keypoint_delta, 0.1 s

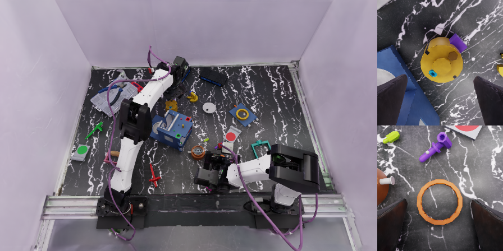R 124 943 364, 13 50 86, 99 0 -15, 85. L -97 883 642, -26 92 30, 76 1 65, 86. Camera 962, -1 87 50, 100 1 0

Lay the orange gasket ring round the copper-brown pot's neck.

R499501502498500502507499498 L500500500503500503497500497
